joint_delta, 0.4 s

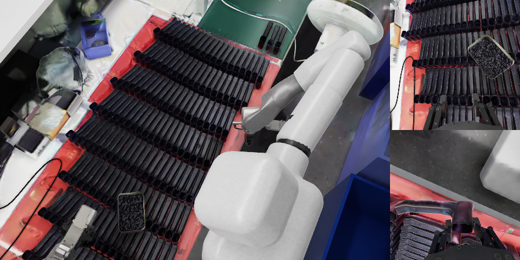R joints 65 100 -116 -137 -93 -51 36, 136 -373 86, 3 -16 -99, -46 87 -15, 35. L joints -80 70 86 -107 -34 21 -52, 431 175 257, 23 -57 -79, -97 -4 -26, 42. Camera 53 208 1379, 19 -36 -91, -89 -46 0

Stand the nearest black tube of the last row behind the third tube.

R519485521499532467516465 L500500500500500500500501
